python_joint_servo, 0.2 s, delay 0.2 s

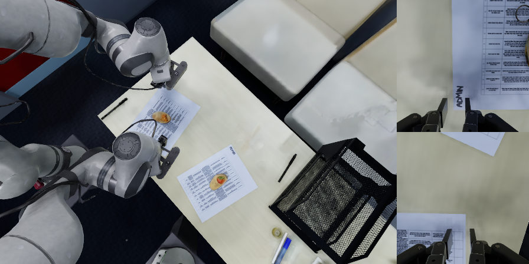R joints 116 26 -56 -144 47 153 100, 282 54 40, 4 -1 -100, -99 -15 -4, 28. L joints 7 24 -12 -129 10 151 69, 527 255 35, -4 0 -100, -99 -13 4, 29. Camera 340 -113 852, 14 12 -98, 67 -75 0
right.servo_j([2.024, 0.457, -0.976, -2.517, 0.820, 2.678, 1.751])
right.gripper.move(0.028)
left.servo_j([0.116, 0.414, -0.202, -2.259, 0.171, 2.629, 1.204])
left.gripper.move(0.029)

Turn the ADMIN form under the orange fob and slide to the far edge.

right.servo_j([1.985, 0.467, -0.928, -2.506, 0.849, 2.698, 1.750])
left.gripper.move(0.028)
